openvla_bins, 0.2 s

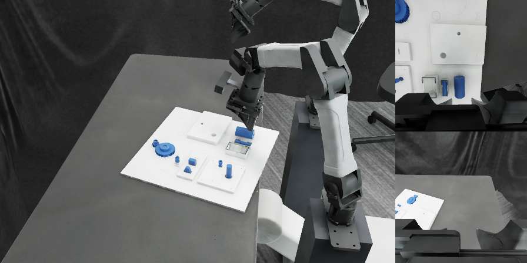R 130 -341 1440, -74 50 44, 10 -57 81, 74. L 178 -26 1298, -18 72 67, 36 -59 73, 49. Camera 829, 0 -80 -61

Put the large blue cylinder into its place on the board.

128 128 128 128 128 128 255 128 128 128 128 128 128 171
